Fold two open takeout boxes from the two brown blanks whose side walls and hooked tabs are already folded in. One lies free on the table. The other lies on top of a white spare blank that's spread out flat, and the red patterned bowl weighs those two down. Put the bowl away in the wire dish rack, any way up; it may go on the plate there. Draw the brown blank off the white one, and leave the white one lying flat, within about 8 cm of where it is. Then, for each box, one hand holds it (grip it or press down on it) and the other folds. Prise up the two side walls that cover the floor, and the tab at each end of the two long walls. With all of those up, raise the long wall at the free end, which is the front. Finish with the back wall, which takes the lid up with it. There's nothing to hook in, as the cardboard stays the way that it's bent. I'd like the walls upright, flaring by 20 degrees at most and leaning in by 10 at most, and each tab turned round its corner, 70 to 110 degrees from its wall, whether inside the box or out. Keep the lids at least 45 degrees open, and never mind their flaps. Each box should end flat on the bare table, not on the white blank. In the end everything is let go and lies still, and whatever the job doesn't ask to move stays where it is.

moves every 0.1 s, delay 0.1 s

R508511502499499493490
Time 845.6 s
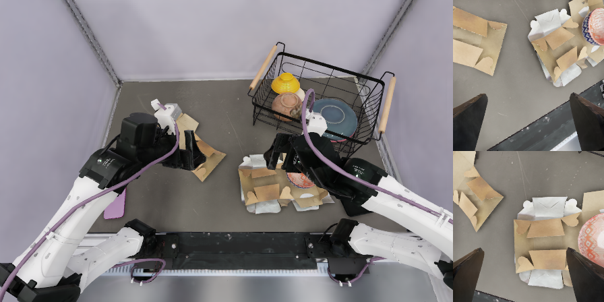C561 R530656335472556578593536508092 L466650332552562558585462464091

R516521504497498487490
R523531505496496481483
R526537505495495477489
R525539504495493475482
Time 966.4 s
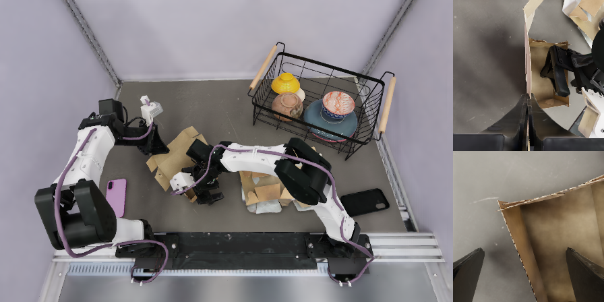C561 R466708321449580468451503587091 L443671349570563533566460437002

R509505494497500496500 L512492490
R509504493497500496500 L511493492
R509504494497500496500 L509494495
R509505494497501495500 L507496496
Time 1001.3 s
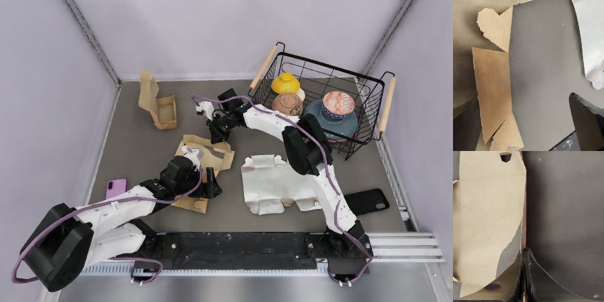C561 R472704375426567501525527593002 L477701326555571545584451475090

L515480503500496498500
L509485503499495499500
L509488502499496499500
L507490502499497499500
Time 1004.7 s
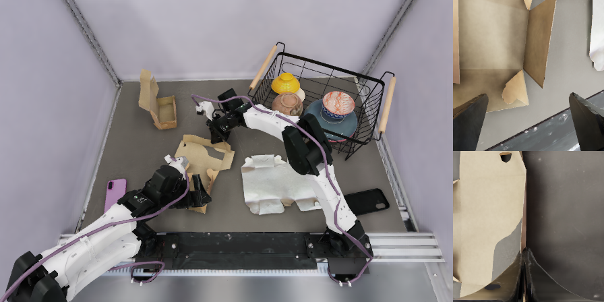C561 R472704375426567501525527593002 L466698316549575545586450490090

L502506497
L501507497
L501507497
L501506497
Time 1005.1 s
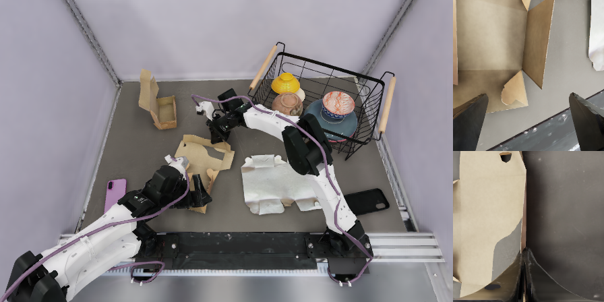C561 R472704375426567501525527593002 L467698316549574545586450489090

L501504498
L501501499
hold
hold
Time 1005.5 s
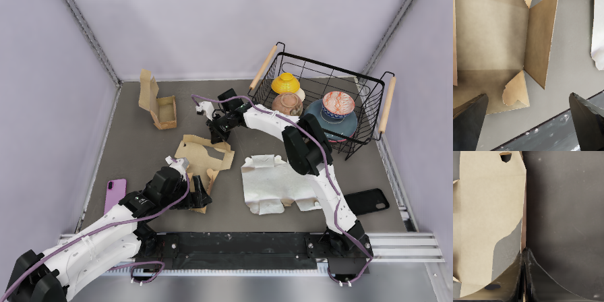C561 R472704375426567501525527593002 L467699315550574545586449489090

hold
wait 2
L502501499
L506502497
L508502496
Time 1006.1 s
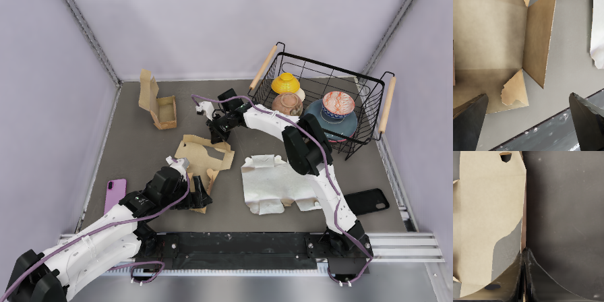C561 R472704375426567501525527593002 L467699315551574544585449489090

L509502497
L507499500
L506497502501497501500
L506495503501497501500
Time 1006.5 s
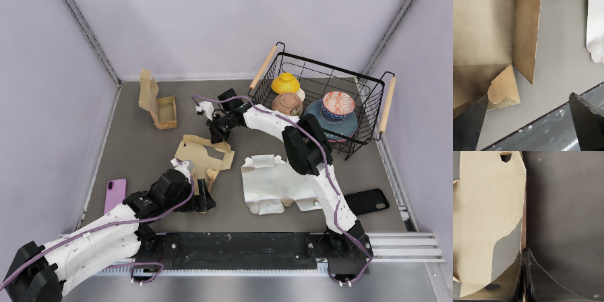C561 R472704375426567501525527593002 L471700312552575541585448487090

L508493504502497500500
L512489505503497500500
L515485506503497499500
L513485508504496499500
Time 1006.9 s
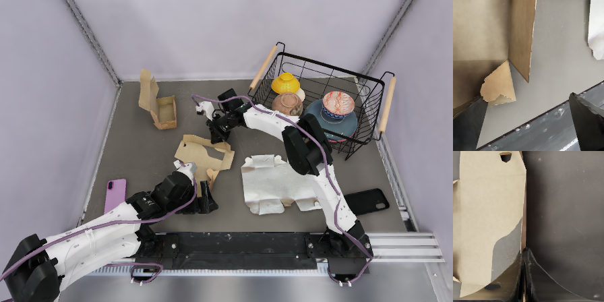C561 R472704375426567501525527593002 L472701310551576539585450487090

L513482509504496498500
L513480509504496499500
L513481508503496499500
L512483507503496499500
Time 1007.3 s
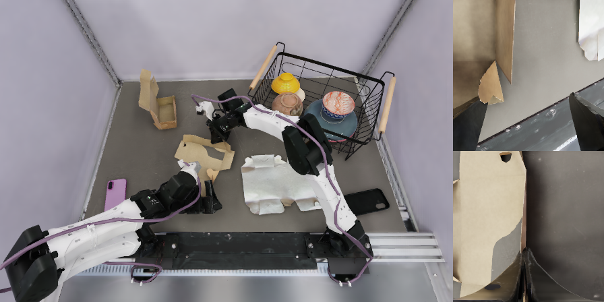C561 R472704375426567501525527593002 L476698310551576540585450487090

L509489505502496500500
L505492504502496501500
L504491506502497500500
L502491507503497500500
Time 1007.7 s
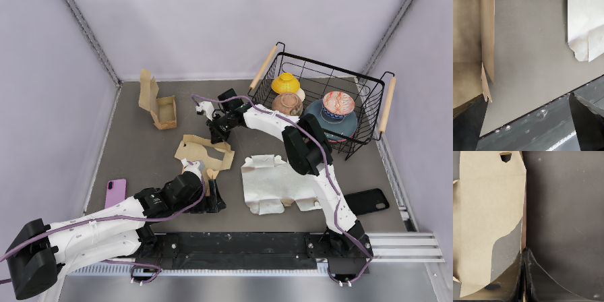C561 R472704375426567501525527593002 L479697310551576540585450487090

L501492507503497500500
L501492507503497500500
L501492506502497500500
L501493505502498500500
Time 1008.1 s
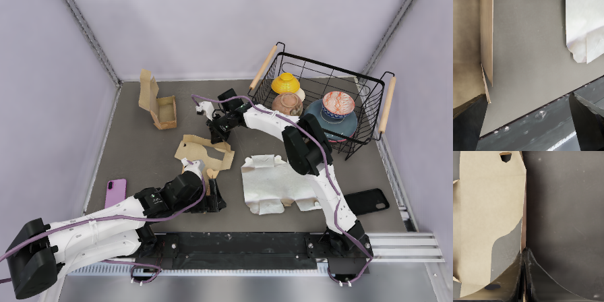C561 R472704375426567501525527593002 L479696311551576541585449488090

L500496503
hold
L498502498
L499501498
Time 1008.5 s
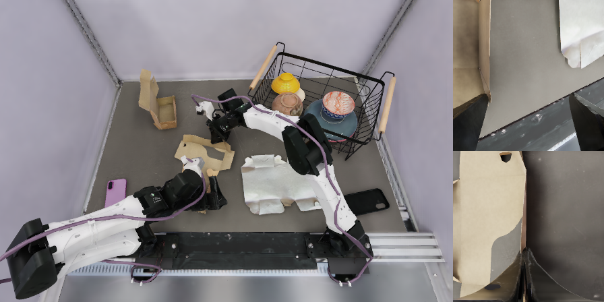C561 R472704375426567501525527593002 L480694312550575543585449488090

hold
hold
hold
hold
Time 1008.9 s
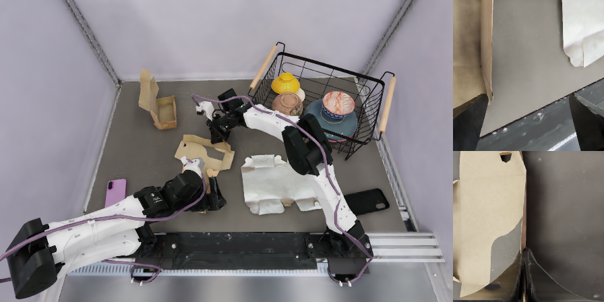C561 R472704375426567501525527593002 L479695312550576543586450489090

R501499500 L492498507
R501498500 L483496513500499499500
R500498500 L484499527503500499500
R500498500 L490502535507502498500
R500498500 L499504526507506499500
R501498500 L505504531509507498500
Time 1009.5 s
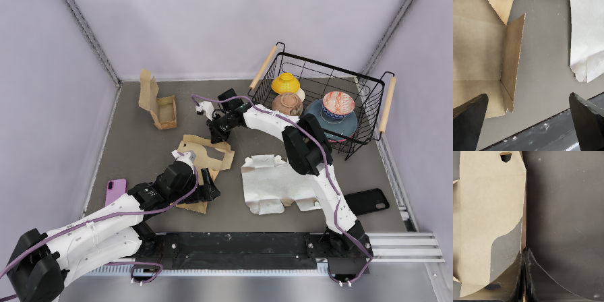C561 R472704375426567501525527593002 L474695320547574548586450493090

R501498500 L506503535511507496500
R501498500 L506501543514506495500
R500498500 L506500543514506495500
R500498500 L507497531513506495500
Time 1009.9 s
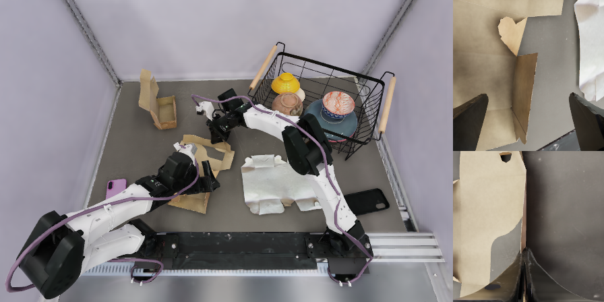C561 R472704375426567501525527593002 L473698330546573550587452490090

R500498500 L507494528512506495500
R500498500 L507493526512505495500
R500498500 L505496524510505496500
R500498500 L505496522509504496500
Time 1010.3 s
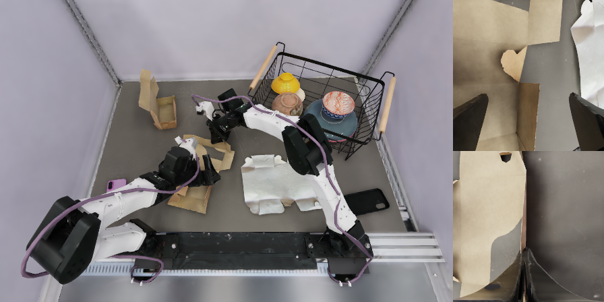C561 R472704375426567501525527593002 L474699337549568554586451485090

R501498500 L505494520509504496500
R501498500 L505492518508504496500
R500498500 L506495515507504496500
R500498500 L506498512506504497500
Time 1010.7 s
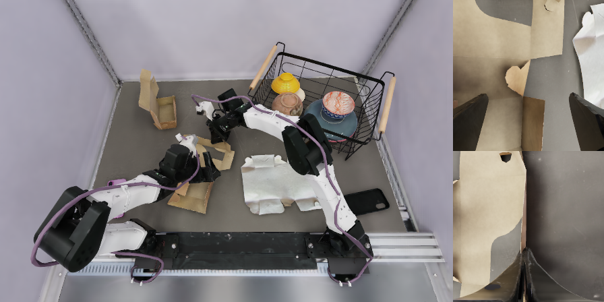C561 R472704375426567501525527593002 L474700341550566556585451483090

R500498500 L506499509505504497500
R501498500 L505500507505503498500
R501498500 L506500505505503497500
R500498500 L505499504504503498500
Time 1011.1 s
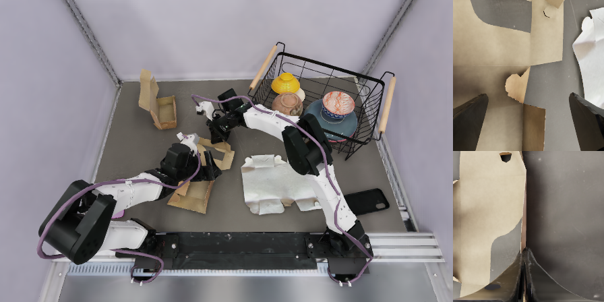C561 R472704375426567501525527593002 L475701343551565557585450481090

R500498500 L503500503503503498500
R500498500 L501500502503502499500
R501498500 L501499501503502499500
R501498500 L502499501503502499500
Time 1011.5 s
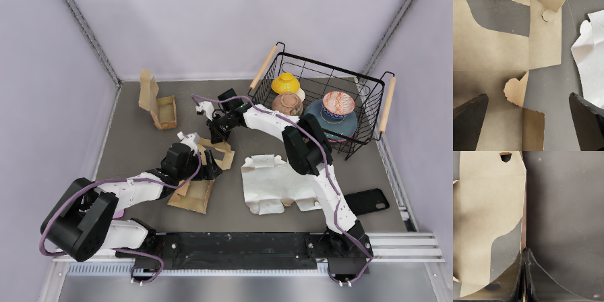C561 R472704375426567501525527593002 L475701343551564558584450481090

R500498500 L501499501502502499500
R500498500 L500500500502502499500
R500497500 L500502499
R500498500 L500503497
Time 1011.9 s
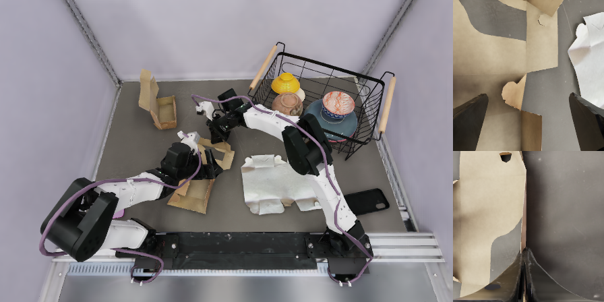C561 R472704375426567501525527593002 L476700344552562559584450479090

R500498500 L500503497
R500498500 L499502498
R500498500 L499501499
R500498500
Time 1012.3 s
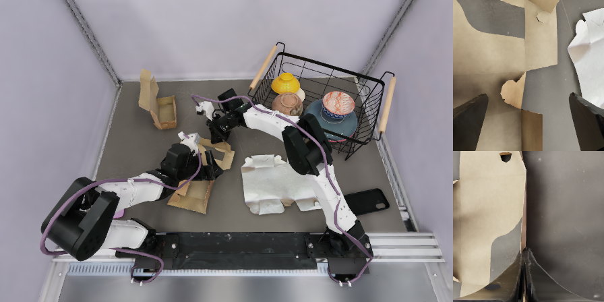C561 R472704375426567501525527593002 L476701343553562558583449477090

R501498500
R501498500
R500498500 L503500499
R500498500 L506500498
R500498500 L512500496
R500498500 L516499496
R500498500 L520495495
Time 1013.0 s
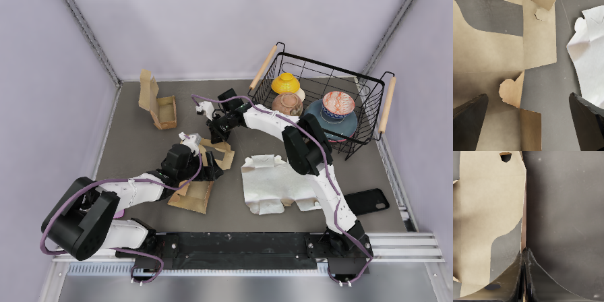C561 R472704375426567501525527593002 L477701342554562557583449476090

R500498500 L519490497
R501498500 L517484500501496499500
R500498500 L515480501501496499500
R500498500 L513482501501496499500
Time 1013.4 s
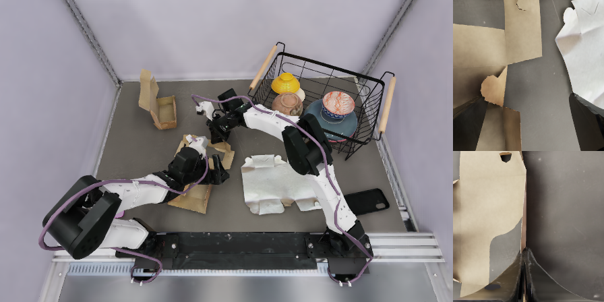C561 R472704375426567501525527593002 L482701340555563556583450475090

R500498500 L511484500500496499500
R500498500 L510487500500496500500
R500498500 L508490501500496500500
R500498500 L506490502500496500500
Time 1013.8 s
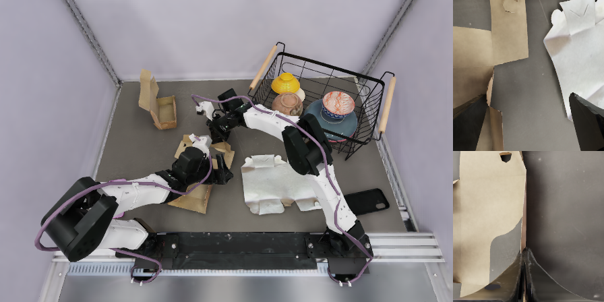C561 R472704375426567501525527593002 L485699339555562556583450475090

R500498500 L504491503500496499500
R500498500 L503491503500497499500
R500498501 L503491503501497499500
R500498501 L503491503
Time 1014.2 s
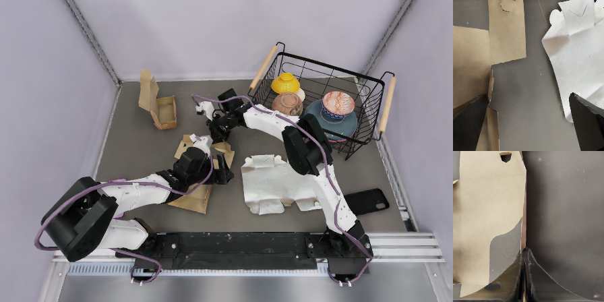C561 R472704375426567501525527593002 L486698339554563556583450476090

R500498501 L503492502
R500498501 L502493502
R500498501 L501496501
R500498501
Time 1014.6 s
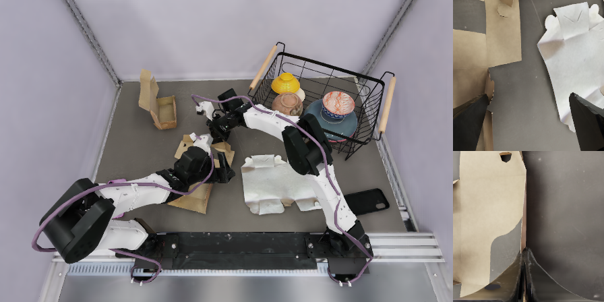C561 R472704375426567501525527593002 L487696339553562558583449477090

R500498501
R500498501
R500498501
R500498501
R500498500
R500498501
R500498501
R500498500
R500498501
R500498500
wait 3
L490499500
L480498499
L475494498501500508500
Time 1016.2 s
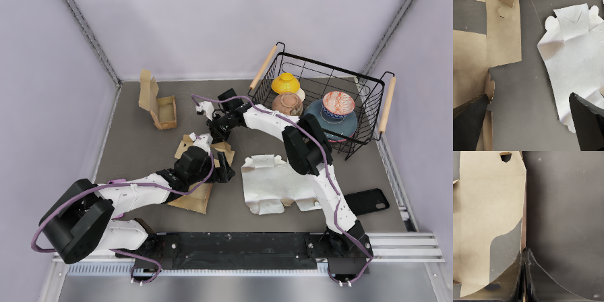C561 R472704375426567501525527593002 L486696340553561559583449478090

L472493495501500517500
L474497491500501525500
L472498492501501529500
L468503491501500532500
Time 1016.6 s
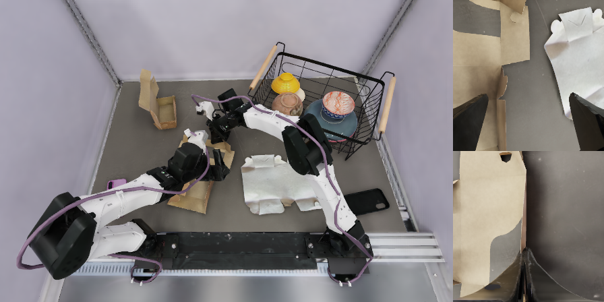C561 R472704375426567501525527593002 L481690340547564561587458476090

L463508491501499533500
L461509492501498534500
L460507493502498534500
L460507494503498534500
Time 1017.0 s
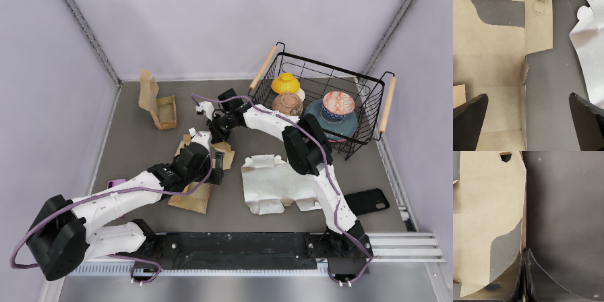C561 R472704375426567501525527593002 L475690337530572562595482475090

L461507494503498534500
L460509495503498534500
L460510495503498534500
L460509496503498534500
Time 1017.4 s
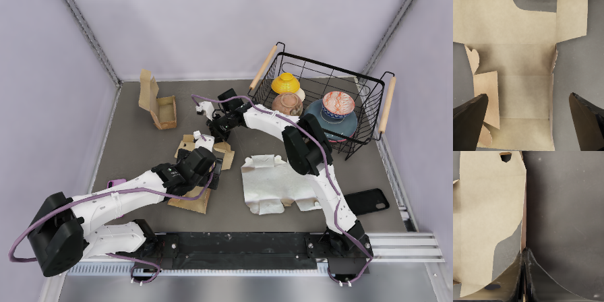C561 R472704375426567501526527593002 L468691336511575565596508474090

L460508496503498535500
L461506497504498535500
L461505497504498535500
L464508499504498527500
